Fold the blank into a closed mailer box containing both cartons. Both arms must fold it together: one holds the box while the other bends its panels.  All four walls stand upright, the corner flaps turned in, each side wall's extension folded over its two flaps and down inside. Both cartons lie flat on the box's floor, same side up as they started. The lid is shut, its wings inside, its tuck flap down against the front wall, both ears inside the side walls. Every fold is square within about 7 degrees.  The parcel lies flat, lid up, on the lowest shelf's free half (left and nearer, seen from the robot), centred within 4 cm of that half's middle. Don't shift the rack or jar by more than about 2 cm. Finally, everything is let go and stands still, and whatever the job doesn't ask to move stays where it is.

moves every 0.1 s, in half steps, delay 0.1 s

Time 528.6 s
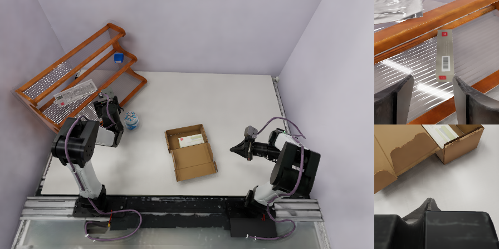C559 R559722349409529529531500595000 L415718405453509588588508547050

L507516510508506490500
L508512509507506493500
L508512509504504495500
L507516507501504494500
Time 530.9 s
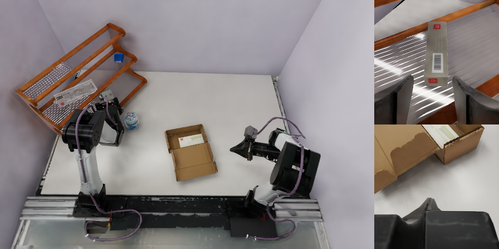C559 R559722349409529529531500595000 L414729412455509589589502545050

L498498518
L498500518
L498504518
L497502514
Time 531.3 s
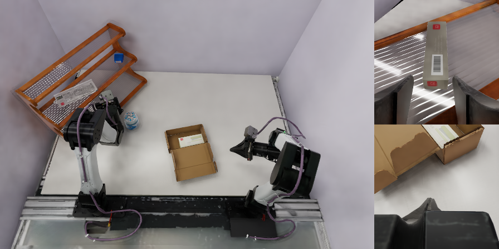C559 R559722349409529529531500595000 L414730414455508589589501545050

L498498511
L499494510503500501493
L501492509503500501493
L501492509503500501494
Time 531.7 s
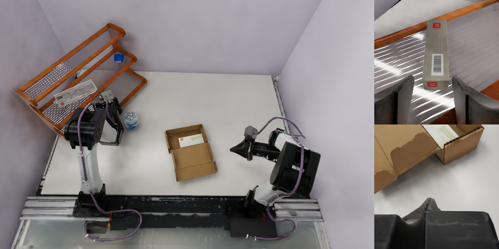C559 R559722349409529529531500595000 L413731414455508589589501545047

L502494506
hold
hold
L500502500498500501489
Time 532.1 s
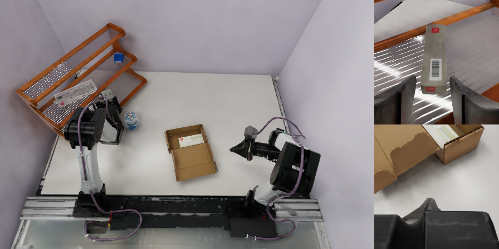C559 R559722349409529529531500595000 L413730415455507589589500545044

L500502500500500500489
L500502500500500500492
L502502499
hold
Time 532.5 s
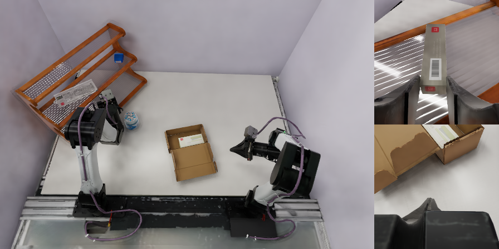C559 R559722349409529529531500595000 L413730415455507589589500545033

hold
L500498500500500500488
L500498500500500500488
L500498500500500500491
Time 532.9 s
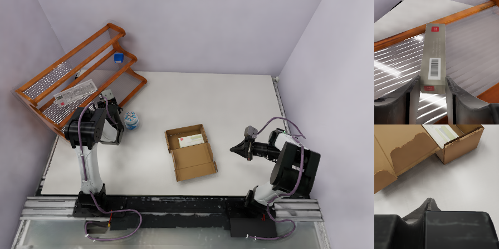C559 R559722349409529529531500595000 L413730415455507589589501545031

L502500499500500500491
L500498500500500500492
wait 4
L502488492
L502478484
L503464472
L503452457
L508440444
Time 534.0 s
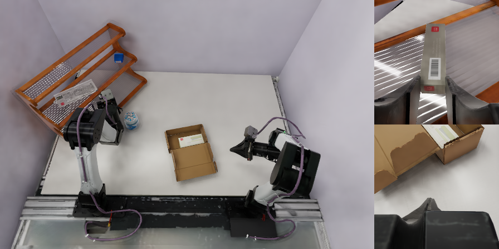C559 R559722349409529529531500595000 L413728414455508589589501545031

L512438435497502499490
L525442419492506498490
L536444409489510498490
L541454410486520497490
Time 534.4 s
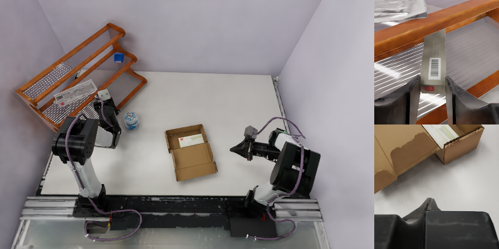C559 R559722349409529529531500595000 L415716405458506590591500542031

L542470415483528497490
L541492425479540497490
L547508433477550498490
L553520439476558499490
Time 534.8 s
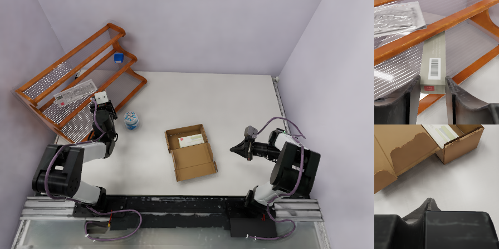C559 R559722349409529529531500595000 L421705393470507595595499530031

L552520441478560500490
L558524440479562502490
L565528438482564505490
L568538436482566505490
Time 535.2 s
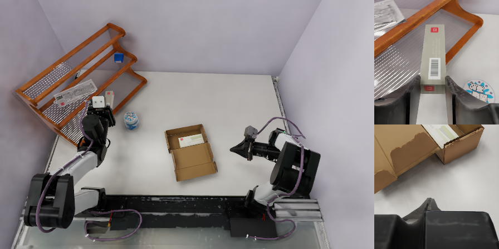C559 R559722349409529529531500595000 L426702386494511599600499506030

L568542436482568505490
L568544433484568506490
L570542432486568504490
L572540428486568504490
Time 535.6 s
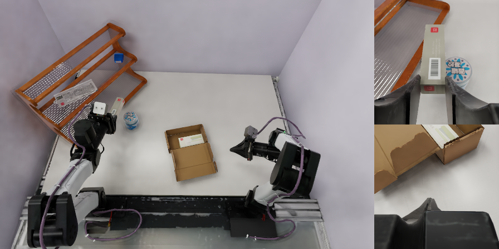C559 R559722349409529529531500595000 L433703378521515596598501478030

L571536429488568503490
L570534428488568503490
L567536427489568502490
L566546430489566502490
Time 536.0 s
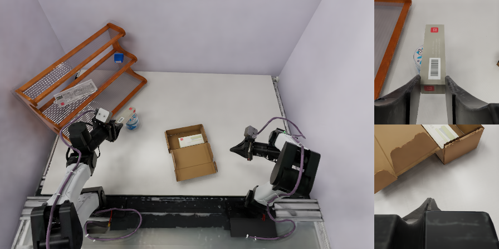C559 R559722349409529529531500595000 L441705370547519586588501452030

L564550434492564503490
L560566441492556503490
L551578450492548503490
L542576455492538503490
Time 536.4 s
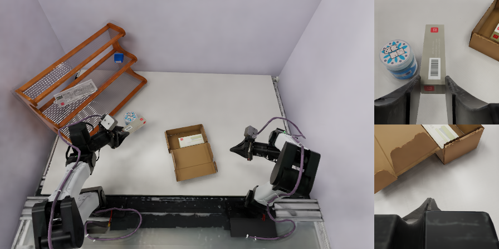C559 R559722349409529529531500595000 L449711363567522570572501431030

L536564464497532502490
L530544473503526501490
L526536478504522499490
L523532477502520499490
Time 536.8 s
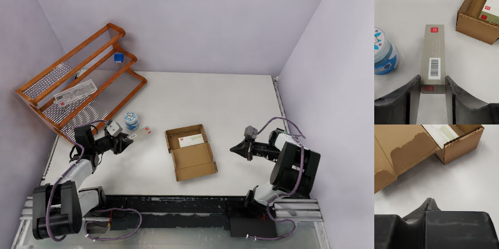C559 R559722349409529529531500595000 L452720360574526562564499423030

L522526478502518499490
L522524478502518499490
L521526477502516499490
L521528474499516498490
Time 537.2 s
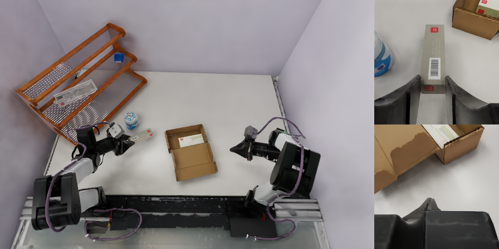C559 R559722349409529529531500595000 L453723360577526559561500420030

L519526475499516498490
L519518478499514498490
L514514478498512497490
L514510478499510496490
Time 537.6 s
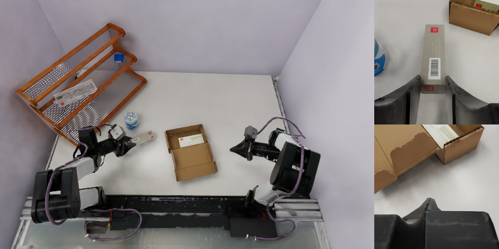C559 R559722349409529529531500595000 L454725360578527556558501419030

L514510478498510497490
L513512480498510497490
L512512478495510496490
L513512480495508496490
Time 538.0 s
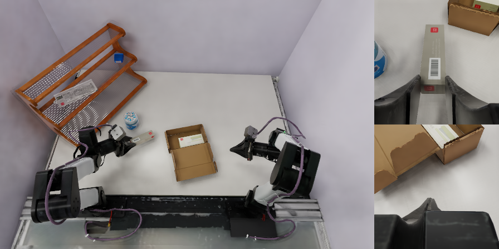C559 R559722349409529529531500595000 L454725359579526556557502418030

L509508484496506498490
L505504489
hold
hold
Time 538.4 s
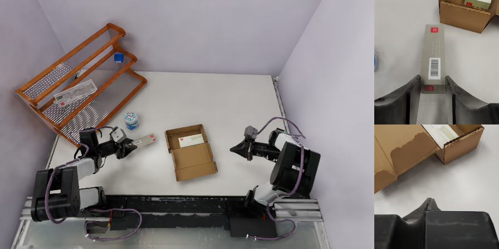C559 R559722349409529529531500595000 L456726357581526553554500416030

hold
hold
hold
hold
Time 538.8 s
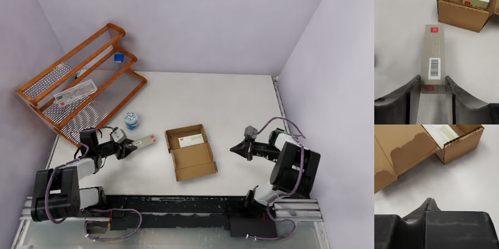C559 R559722349409529529531500595000 L456727356581526552554499416030

L498498504
L498496504
L499496506
L501518504
L501542504
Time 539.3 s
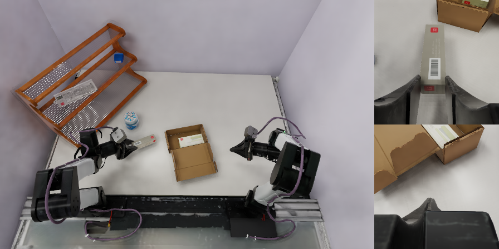C559 R559722349409529529531500595000 L456727356581526552554499416030

L498550504
L498544501
L497526507508498502490
L497532502
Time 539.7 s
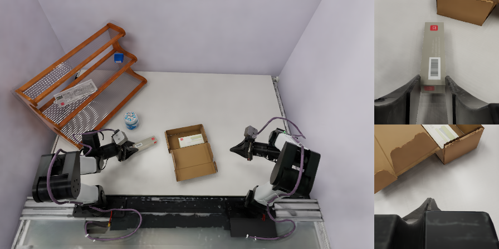C559 R559722349409529529531500595000 L456733357582525551553498415031

L496528501499496503514
L493524497497494502512
L493518497495492503510
L493512500498494504500
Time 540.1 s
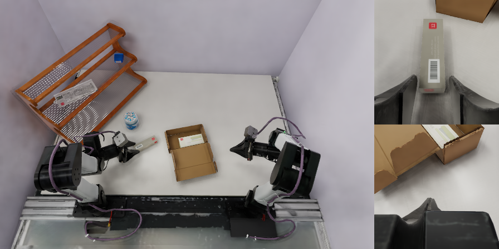C559 R559722349409529529531500595000 L457735357583524550552499415042

L494512502498494504500
L492512503498492504500
L494512502497494502520
L496510501498496501520
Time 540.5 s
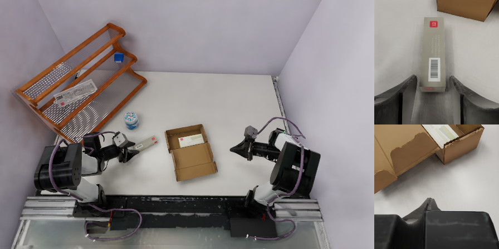C559 R559722349409529529531500595000 L456735357582525551553500415044

L497504502498498501515
hold
hold
hold
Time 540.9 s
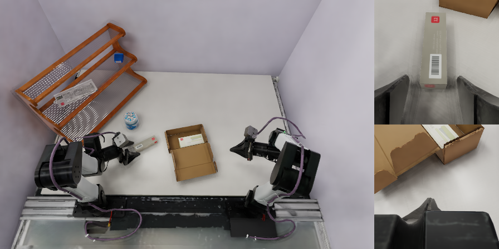C559 R559722349409529529531500595000 L456737357581526552554499416061

hold
L507486503492500513500
L511476505483500528500
L514466510476500540506
L510474508468498545506
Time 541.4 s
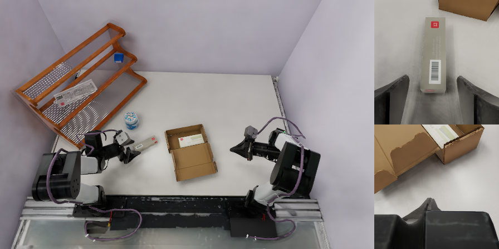C559 R559722349409529529531500595000 L458732358580531552553504416062

L503506493451492549507
L497524485446490553500
L494524487450492552500
L491520494458492552500
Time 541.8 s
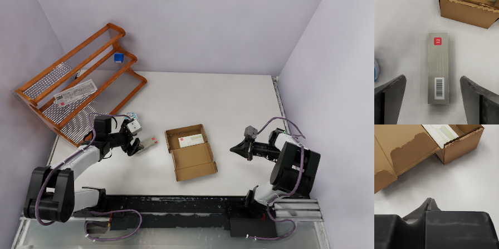C559 R559722349409529529531500595000 L462726361571553546552504415069

L490524499461492550500
L491524501464494548500
L488518501475494535500
L488514503478494532500
